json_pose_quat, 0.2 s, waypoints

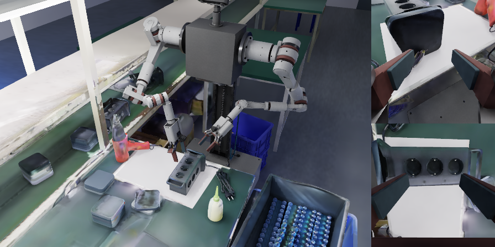R 459 39 156, 3 25 -97, 100 1 3, 76. L 258 74 89, 72 -38 -58, -46 -89 1, 59. Camera 1499 621 1166, -73 -39 -56, -47 88 0
{"right": {"position": [0.459, 0.039, 0.156], "rotation": [0.079, -0.697, -0.705, -0.102], "gripper": 0.076}, "left": {"position": [0.258, 0.074, 0.089], "rotation": [0.113, 0.864, -0.208, 0.444], "gripper": 0.059}}

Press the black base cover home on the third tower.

{"right": {"gripper": 0.078}, "left": {"position": [0.255, 0.076, 0.095], "rotation": [0.113, 0.861, -0.214, 0.448], "gripper": 0.078}}
